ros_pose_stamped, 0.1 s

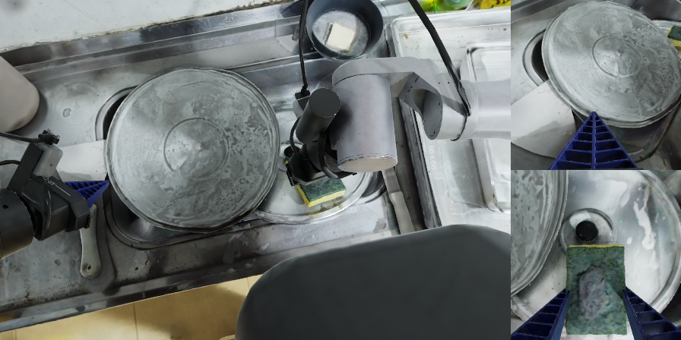R 313 -114 123, 10 7 -99, 15 -99 -6, 64. L 358 251 173, 42 -59 -69, -70 -70 18, 0. Camera 140 35 844, 27 -6 -96, -20 -98 0
right_pose: {position: {x: 0.3131, y: -0.1136, z: 0.1231}, orientation: {x: -0.996, y: -0.074, z: -0.050, w: 0.031}}
right_gripper: {position: 0.0643}
left_pose: {position: {x: 0.3581, y: 0.2510, z: 0.1733}, orientation: {x: 0.862, y: -0.320, z: 0.324, w: 0.222}}
left_gripper: {position: 0.0000}

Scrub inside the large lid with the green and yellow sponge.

right_pose: {position: {x: 0.3154, y: -0.1109, z: 0.1170}, orientation: {x: -0.995, y: -0.074, z: -0.052, w: 0.034}}
right_gripper: {position: 0.0230}
left_pose: {position: {x: 0.3575, y: 0.2505, z: 0.1737}, orientation: {x: 0.861, y: -0.322, z: 0.325, w: 0.222}}
